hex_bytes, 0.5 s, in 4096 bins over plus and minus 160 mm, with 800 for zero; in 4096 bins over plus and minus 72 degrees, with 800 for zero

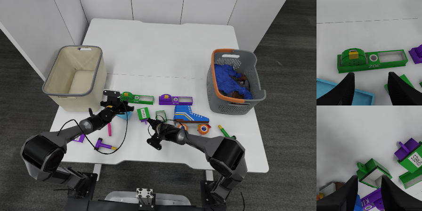R 31 871 377, -7 89 46, -83 -31 47, 30. L -162 801 495, 23 58 78, 97 -8 -23, 40. Camera 973, 2 86 51, 100 -2 0

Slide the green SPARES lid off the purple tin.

820B06A5D78179940EB2E80C81C80A7FF801806992
